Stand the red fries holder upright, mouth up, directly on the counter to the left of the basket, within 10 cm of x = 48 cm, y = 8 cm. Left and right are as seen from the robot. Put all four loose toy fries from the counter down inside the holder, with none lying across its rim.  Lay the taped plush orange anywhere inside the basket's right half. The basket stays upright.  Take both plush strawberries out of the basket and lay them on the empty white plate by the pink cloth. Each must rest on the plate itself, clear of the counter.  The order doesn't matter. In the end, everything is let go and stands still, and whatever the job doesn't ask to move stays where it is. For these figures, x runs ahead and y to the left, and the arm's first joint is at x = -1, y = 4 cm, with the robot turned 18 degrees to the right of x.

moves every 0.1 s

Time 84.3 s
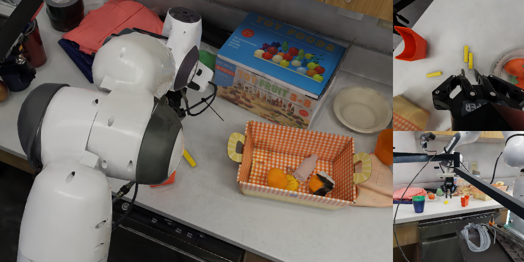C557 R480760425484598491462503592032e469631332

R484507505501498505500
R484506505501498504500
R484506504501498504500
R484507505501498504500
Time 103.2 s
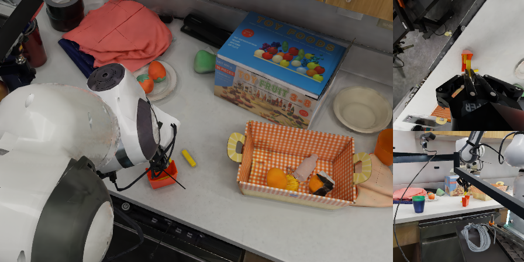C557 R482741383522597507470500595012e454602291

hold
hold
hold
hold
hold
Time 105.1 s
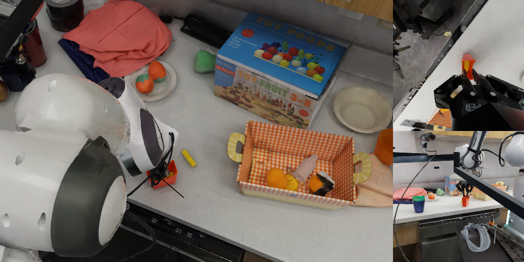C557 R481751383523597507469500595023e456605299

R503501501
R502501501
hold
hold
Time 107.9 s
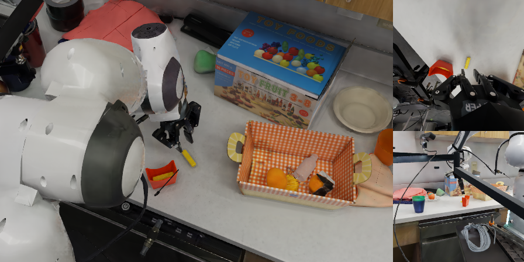C557 R493749400517597485574497567032e459614316

R500513510499522504500
R499520506499515503500
R497525503499509503500
R496526501499505503500
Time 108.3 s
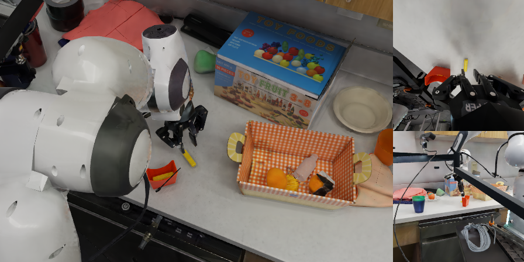C557 R495755401515597482583498556032e460618321

R495519502500503503500
R495516503501502503500
R495512503501502503500
R494510502501502503500
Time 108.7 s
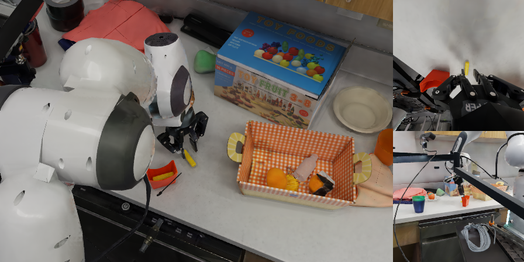C557 R495760400514597481583499556032e461620324

R494508502501502503500
R494508502502502503500
R495508502502502503500
R495509502502502503500
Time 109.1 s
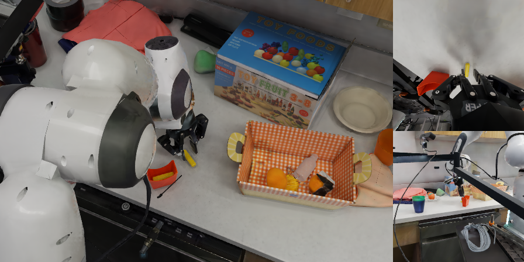C557 R496763400514597481583498556032e461621325

R495509501501502503500
R494507501501502503500
R494504501501502503500
R494501502502502503500
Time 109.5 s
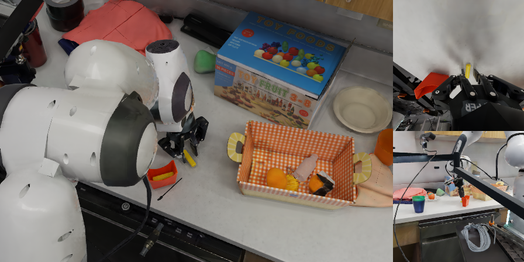C557 R496765400514597481583499556032e462622326

R494500503502502503500
R494500503502502503500
R495500501501501503500
R496500500
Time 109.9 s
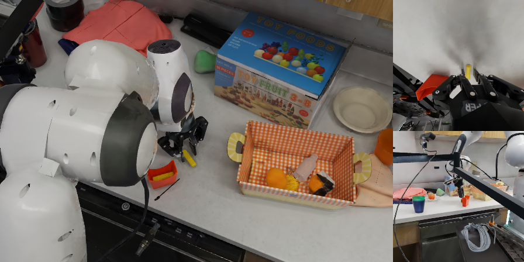C557 R495765401512598482584499554032e462622326

R498499500
hold
hold
hold
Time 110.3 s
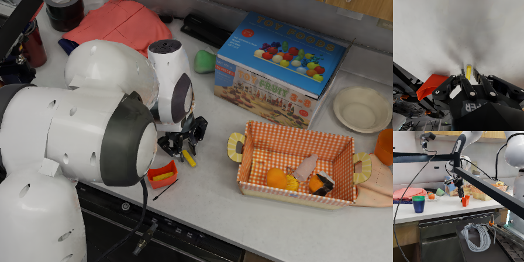C557 R494765401511598482584500554032e462622326

hold
R500499500500500500468
R500499500500500500468
R500499500500500500470
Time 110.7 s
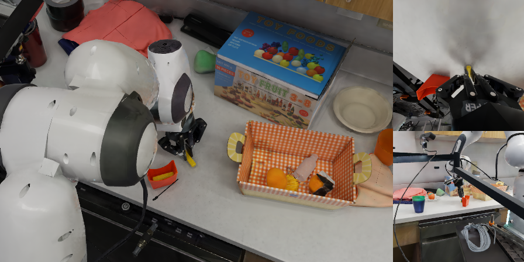C557 R494765401511598482584500555013e462622326

R500499500500500500487
R500499499500500500489
R500499499500500500489
R500499499500500500489
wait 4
R498484498
R497469496
R495462493500492502490
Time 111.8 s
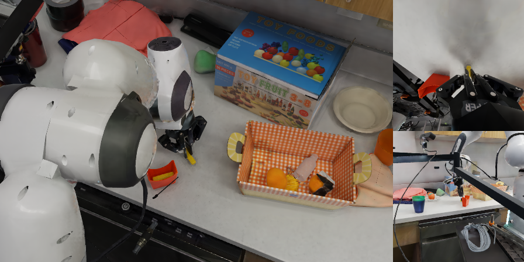C557 R494762402511598483583500555012e461621325

R493459489500484503490
R490462483500478504490
R488466477500475505490
R488468473500474505490
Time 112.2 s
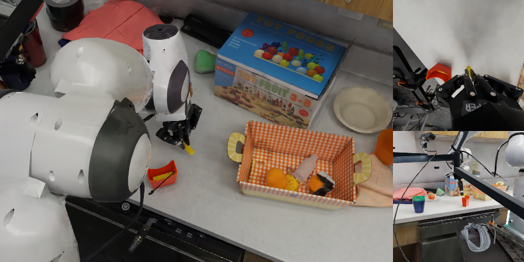C557 R492751401510599487569502572012e460615317

R488469473501473505490
R487472473501473505490
R485476473502473505490
R483484473502473505490
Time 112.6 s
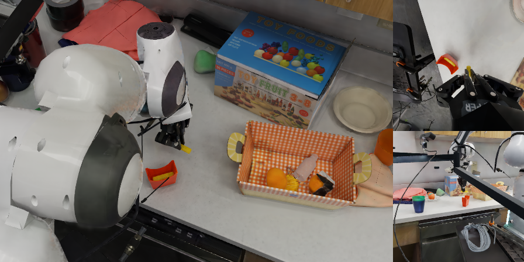C557 R489743395509599491546505589012e459609308

R481490472502473506490
R481494473502473506490
R483494474503473506490
R485492477503473505490
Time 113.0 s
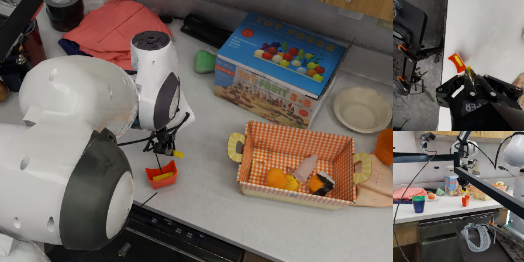C557 R484741389504600494518505598012e458605301

R486490478503473505490
R487489480503473505490
R488488481503474505490
R489491483503475505490
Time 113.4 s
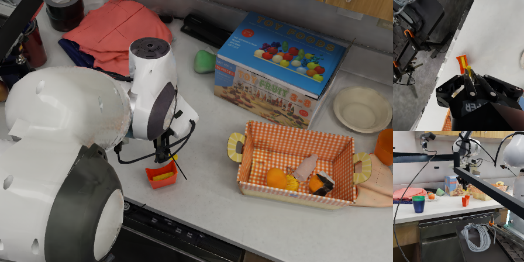C557 R481739385500600496489504599012e456603295

R491494485503476505490
R493501488503483504490
R495506491502490502490
R496509492502495501490
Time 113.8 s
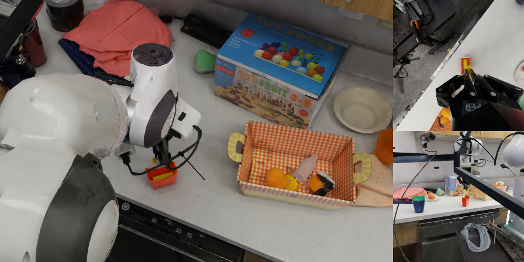C557 R479739382497600498472501596012e455602292

R496510494
R496511495
R497511496
R497512497
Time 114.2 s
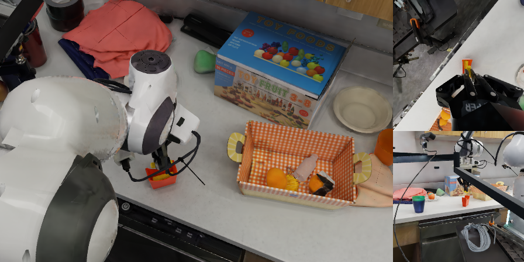C557 R478741381497600498470501595012e455602292

R498510498
R498508499
R499507500
R499506501
R499506501
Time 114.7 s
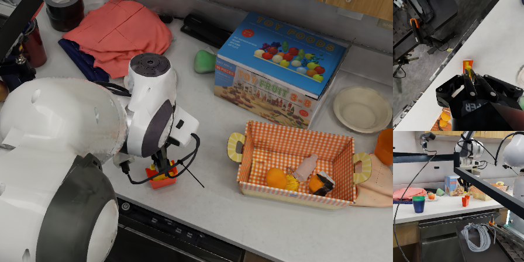C557 R478742381497600499470500595012e455602292

R499506501
R499506501
R499505500
R500503500
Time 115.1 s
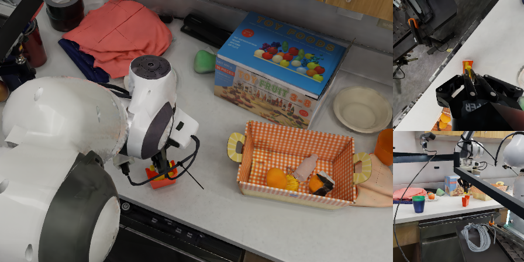C557 R478743381497600499470500595012e456603293

hold
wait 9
R500508501
R500517501
R499525500
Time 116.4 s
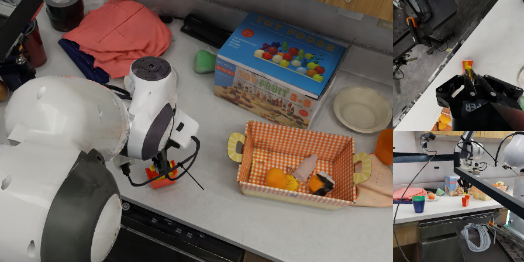C557 R478744381497600500470499595012e456603295

R499532499
R499527499
R499519499
R500510500499499500514
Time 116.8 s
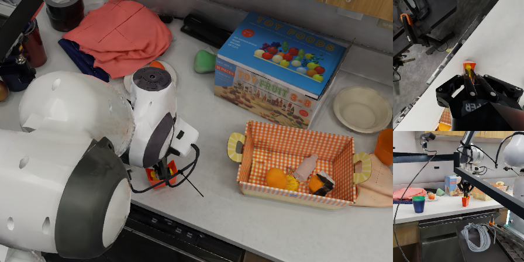C557 R478751381497600499470500595012e457605299

R500504500499499500511
R500502501500499500511
R500502501
R500502501
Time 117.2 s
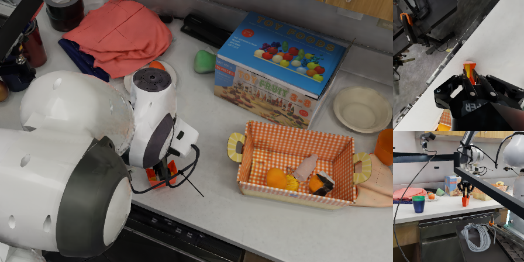C557 R478751381497600499470500595023e458605299

R500502501
R500502501
R500502501
R500502501
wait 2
